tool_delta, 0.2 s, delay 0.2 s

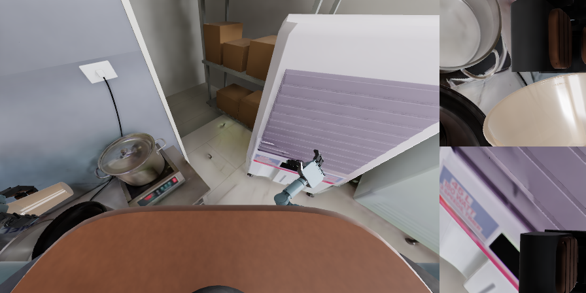R 457 620 398, -20 71 68, -97 -7 -22, 144, tips -79 -43 124, -125 -203 92, -101 -217 86, -14 -82 62, 5 -92 53. L -698 480 111, -12 99 10, -74 -15 65, 82, tips -69 64 113, -94 165 114, -66 167 113, -12 82 60, 8 92 53. Base. Camera 929, -1 77 64, 100 1 0

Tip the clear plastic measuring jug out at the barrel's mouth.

R500500500500500500501i500500500m500500500 L589555498515493471453t499500500m500500500r500500501l500500500 B500500500
